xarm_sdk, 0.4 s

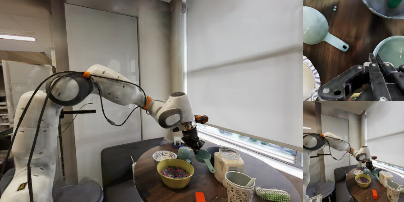R 684 -19 107, 41 10 -91, 22 -98 -1, 4. Camera 165 -553 434, 44 90 -7, 90 -44 -3
arm.set_servo_cartesian([684.4, -18.9, 107.3, -179.5, -24.8, 12.5])
arm.set_gripper_position(42)

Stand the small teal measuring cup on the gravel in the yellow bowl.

arm.set_servo_cartesian([665.2, -20.5, 117.0, -181.3, -23.8, 20.4])
arm.set_gripper_position(4)
